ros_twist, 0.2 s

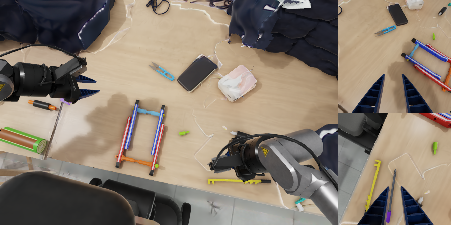R 259 -299 123, -13 22 -97, 86 50 0, 22. L 374 183 160, 35 -58 -73, -78 -61 11, 33. Camera 189 -120 911, 21 6 -98, 26 -97 0

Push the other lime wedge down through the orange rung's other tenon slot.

right_twist: {linear: {x: 0.000, y: 0.000, z: 0.000}, angular: {x: 0.00, y: 0.00, z: 0.00}}
right_gripper: {position: 0.023}
left_twist: {linear: {x: 0.043, y: -0.245, z: -0.129}, angular: {x: -0.31, y: 0.22, z: 0.22}}
left_gripper: {position: 0.034}
